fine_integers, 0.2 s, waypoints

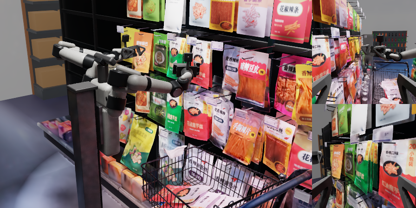R 365 -275 1338, 54 77 34, 82 -57 -1, 89. L 324 95 1345, 16 -94 29, -99 -17 -1, 89. Base. Camera -844 -1634 1768, 56 75 -34, 80 -60 0
36471,-27546,133780,-13079,-6681,-18457,8916,32445,9514,134477,10939,-9264,14787,8901,0,0,0

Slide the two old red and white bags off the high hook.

36466,-27548,133776,-13078,-6672,-18441,8915,32436,9509,134487,10937,-9270,14784,8892,752,-641,0
